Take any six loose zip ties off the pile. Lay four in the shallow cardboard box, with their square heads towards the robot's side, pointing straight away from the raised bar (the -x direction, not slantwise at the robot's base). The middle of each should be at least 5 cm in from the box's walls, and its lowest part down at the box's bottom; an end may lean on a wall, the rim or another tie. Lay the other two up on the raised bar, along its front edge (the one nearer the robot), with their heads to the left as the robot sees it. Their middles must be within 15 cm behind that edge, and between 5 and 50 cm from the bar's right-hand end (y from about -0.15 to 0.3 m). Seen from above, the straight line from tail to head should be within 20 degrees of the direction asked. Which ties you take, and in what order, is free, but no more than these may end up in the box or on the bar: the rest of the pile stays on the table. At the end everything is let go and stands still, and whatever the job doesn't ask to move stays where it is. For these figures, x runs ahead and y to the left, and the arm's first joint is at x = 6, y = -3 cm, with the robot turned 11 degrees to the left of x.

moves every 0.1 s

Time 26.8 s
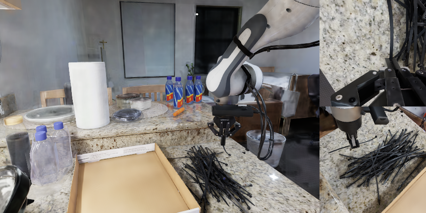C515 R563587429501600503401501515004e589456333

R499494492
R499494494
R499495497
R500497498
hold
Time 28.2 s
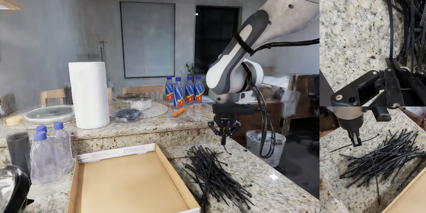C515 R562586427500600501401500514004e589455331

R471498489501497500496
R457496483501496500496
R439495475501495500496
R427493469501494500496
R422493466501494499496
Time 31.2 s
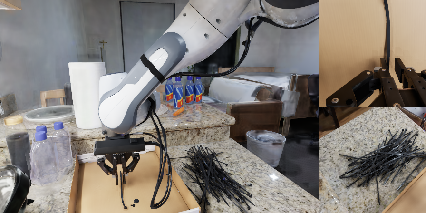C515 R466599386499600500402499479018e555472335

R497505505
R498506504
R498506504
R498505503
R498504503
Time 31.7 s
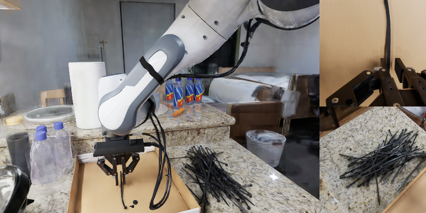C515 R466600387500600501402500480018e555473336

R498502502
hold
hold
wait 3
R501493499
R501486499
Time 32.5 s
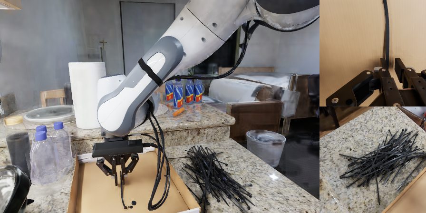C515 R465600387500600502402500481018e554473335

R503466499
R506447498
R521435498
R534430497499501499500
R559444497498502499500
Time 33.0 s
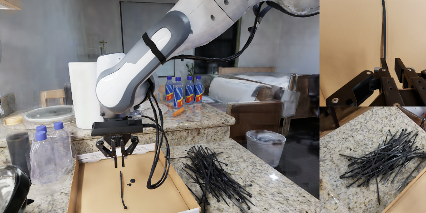C515 R466583391499600505402500482018e560467331

R580461497498502499500
R597479497498502499500
R605490496498503499500
R605495496499503501500
R604496495500503502500
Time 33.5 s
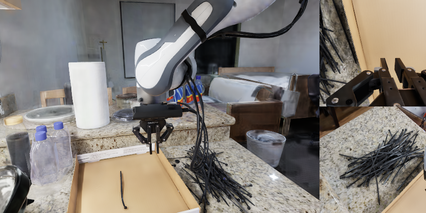C515 R497577396502600505401502488018e576455323

R602496495500502502500
R601496494501502503500
R597497495501502503500
R595499495501503503500
R585505494501502503500
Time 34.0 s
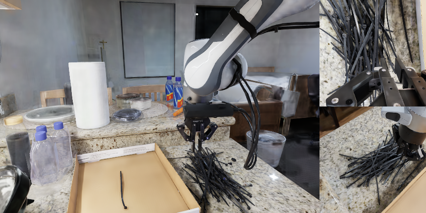C515 R533577399502600506400502494018e589449313

R576510494501502503500
R555512493501501503500
R537513492
R519508492
R508503492
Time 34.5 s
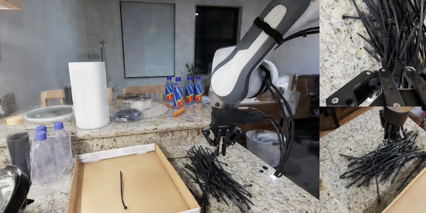C515 R551582399501600507400501498018e594448310

R503499494
R502498495
R502497495
R502497495
R502497495
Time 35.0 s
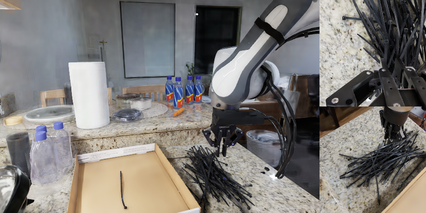C515 R551582399500600507400501497018e594448310

R502498496
R501498497
hold
hold
hold
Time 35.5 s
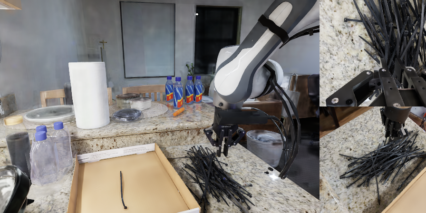C515 R552581397499600507400500496018e595447308

hold
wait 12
R499508501
R499514501
R499525501501501500500
R499535500
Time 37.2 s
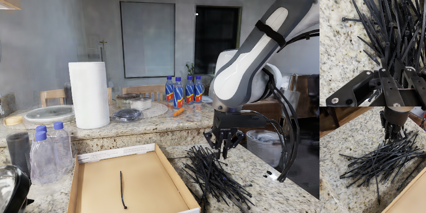C515 R551585398499600508400499496018e594448311

R500534499
R501529499
R501517499
R500508500
hold
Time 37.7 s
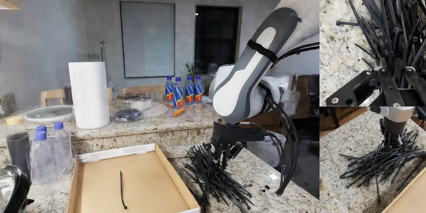C515 R551594398499600507400499496018e590450317

hold
hold
hold
R500498500501501499482
R501498500501501499482
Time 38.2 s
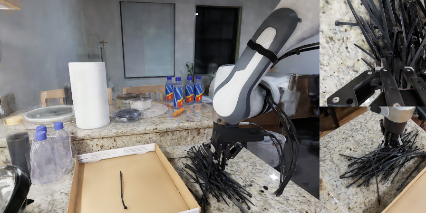C515 R551594398499600508400499497010e590450317

R501499500501500499486
R501499500500500500495
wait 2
R503495499
R505491499
R510481498
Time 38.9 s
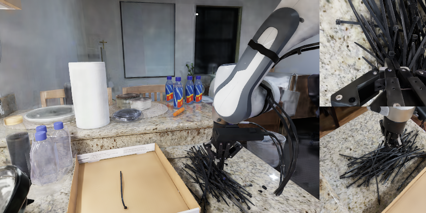C515 R551593399499600509400500498004e591449316

R514471496501500500496
R514462494503499499496
R512455492504498499496
R509460490504499499496
R507468489503499499496
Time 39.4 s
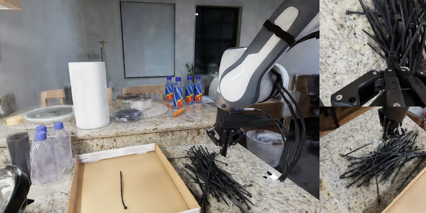C515 R554580400499599515400499497004e596447307

R506482489
R506492490
R505498491
R504501493
R504501494
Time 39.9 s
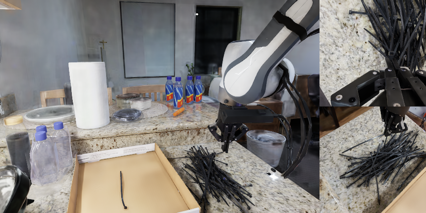C515 R554577399499599516400499497004e598447302

R504500494
R503500495
R502499496
R501499498
hold
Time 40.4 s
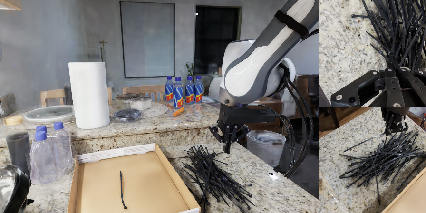C515 R555577397500599515400500497004e599447301

hold
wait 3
R493500498
R487499495
R467498488500497501496
R451497482500495501496
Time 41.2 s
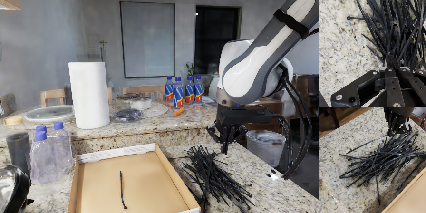C515 R551577395500599515400501496004e598447301

R431496475500493501496
R418495471500493501496
R410496469499492501496
R408498470498492500496
R407500471498492500496
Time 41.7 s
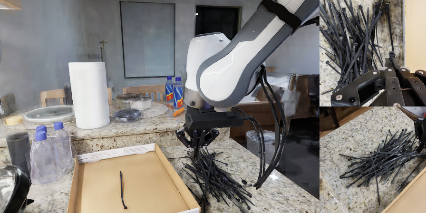C515 R523574383498598517401500485004e593447301

R406502473498492500496
R406504474497492500496
R405506474497492500496
R412516478497493499496
R418526482497493499496
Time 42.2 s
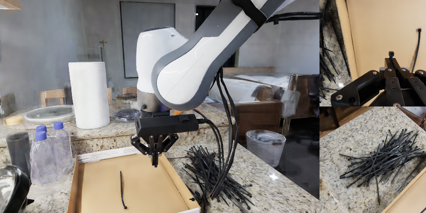C515 R492573371496598517403500475004e583449308

R438544492497495499496
R454559500497497500496
R470569508497499500496
R477574511
R482563511
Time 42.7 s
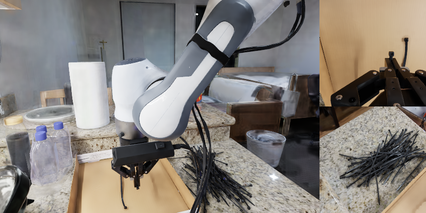C515 R481591370497599516404502472004e570456321

R483550509
R485532506
R486518504
R487510503500500502514
R489507502500500502512
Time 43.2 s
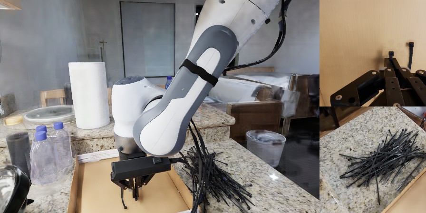C515 R479599372497599515404501472009e565461327

R491506501500500502510
R493505500
R495505500
R497503501
R497503501
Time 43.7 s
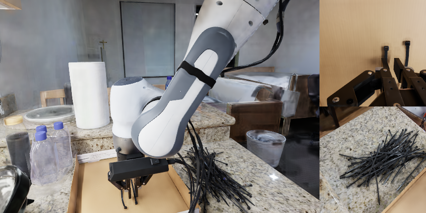C515 R478599372496599515404500472015e564462327

R498503500
R498504500
R498504500
R498504499
R498503499
hold
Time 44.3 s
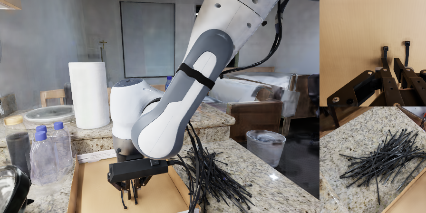C515 R477600372496599515404500471015e564462327

hold
hold
hold
hold
R501493500
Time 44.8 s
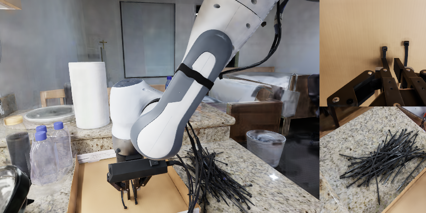C515 R477600372495599515404500472015e564462327

R501487500
R502470500
R504453500
R516439503501501498500
R527431507501502497500
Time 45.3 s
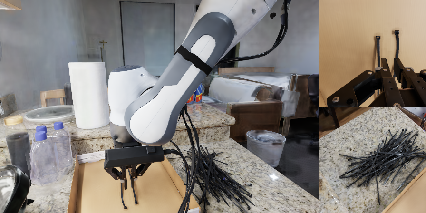C515 R475590373494599515403498475015e567459324

R547440515501507497500
R564452521501510497500
R580472527501513497500
R589486530501515497500
R593493531501517497500
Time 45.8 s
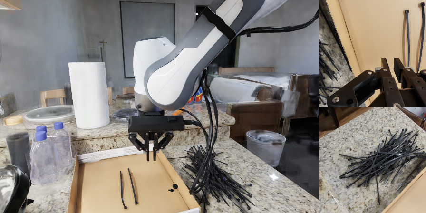C515 R495576385497599517400499492015e580452316

R591496530502517498500
R588495530502518499500
R585495529503518500500
R582497529503519500500
R580500528503519500500
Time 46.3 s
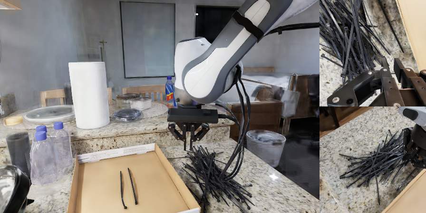C515 R525576400503598518401500516015e588449312

R572506525503518500500
R564511522503516499500
R547513514503512499500
R532514508502508498500
R517510502502504498500
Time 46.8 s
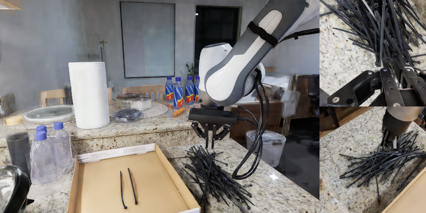C515 R544579408506598519406499534015e591449313

R509507500
R506504499
R506502499
R506502499
R505502498
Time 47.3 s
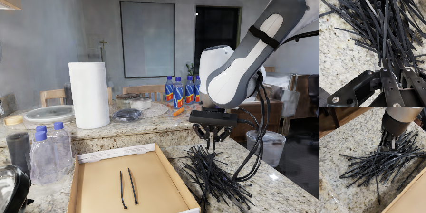C515 R546580408507598520406500535015e591449314

R504501498
R502500498
hold
R500498499
R500498499
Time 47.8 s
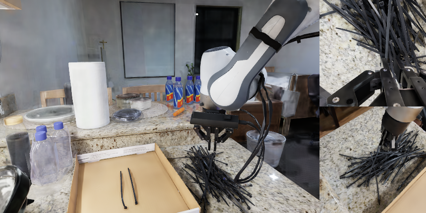C515 R546581408508598520406500534015e591449314

R500498500
R500498500
R500498500
hold
hold
hold
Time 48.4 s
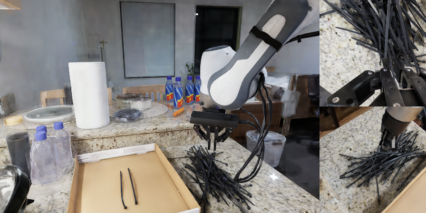C515 R546580408507598520406500534015e591449314

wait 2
R500506500
R500512500
R500523502499501500500
R500533505
R499534507
R499532508
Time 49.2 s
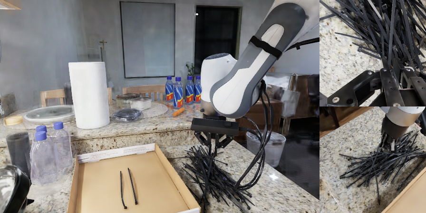C515 R547587407508598520406500535015e590450317

R498522508
R498514508
R498507509
R498504509
R498504509
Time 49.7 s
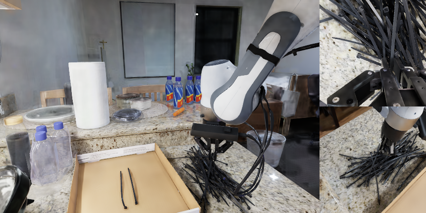C515 R547590407508598519406500535015e589451320

R498504509
R498505508501501500485
R498505506500501500485
R498504503500500500489
R498502501
